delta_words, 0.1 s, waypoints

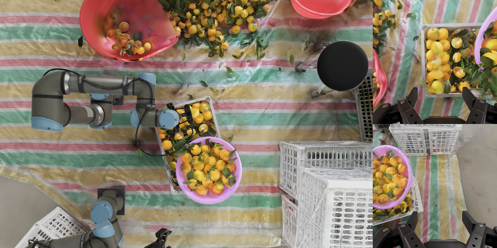R -73 1371 -587, 46 89 -3, -1 -3 -100, 88. L -53 1497 -15, 7 100 1, 25 -1 -97, 88. Camera 1990, 0 100 -3, 100 0 0

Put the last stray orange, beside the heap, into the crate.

done
